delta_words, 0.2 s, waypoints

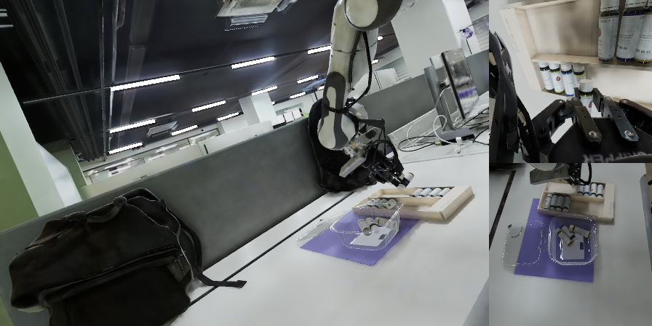R 453 300 836, 41 87 -28, -31 42 85, 22. Camera 362, -2 5 100, 93 37 0

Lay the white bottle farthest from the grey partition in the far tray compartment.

R left 10 down 1 away 4 ccw 1 tipleft 2 close 22
